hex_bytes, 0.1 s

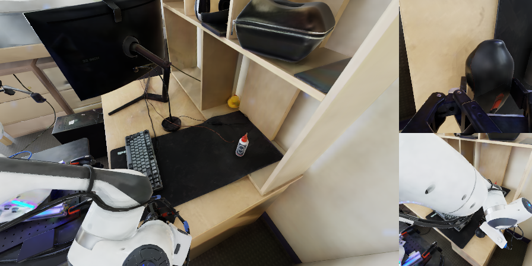R -140 617 149, -18 90 40, -37 -44 82, 61. Camera 672, 0 74 68, 100 0 0

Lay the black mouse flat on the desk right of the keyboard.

8107DB84E7FE80180CC51
